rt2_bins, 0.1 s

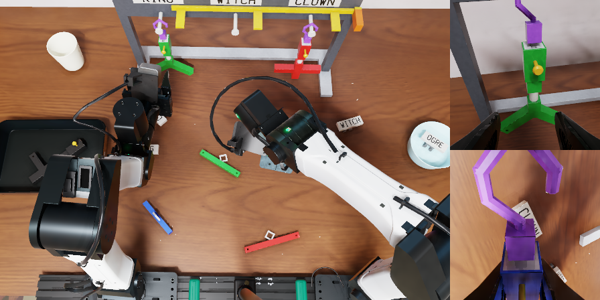R 300 -72 126, 36 -11 -93, 91 -19 38, 23. L 461 203 145, 98 -13 -16, -14 -99 -4, 44. Camera 10 43 892, 34 1 -94, 1 -100 0

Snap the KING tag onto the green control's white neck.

0 133 132 133 135 119 121 237 123 130 126 134 135 117 130
